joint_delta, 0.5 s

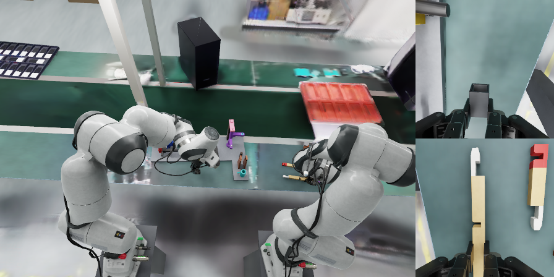R joints -25 21 -3 -151 3 172 -113, 364 -549 14, 0 0 -100, 99 -13 0, 16. L joints -15 22 -23 -133 30 139 17, 373 78 64, -2 25 -97, -99 -17 -2, 24. Camera -132 6 1185, 53 0 -85, 4 -100 2

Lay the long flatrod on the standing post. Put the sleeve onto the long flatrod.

R591286465493368198633484 L497398448586426401501476
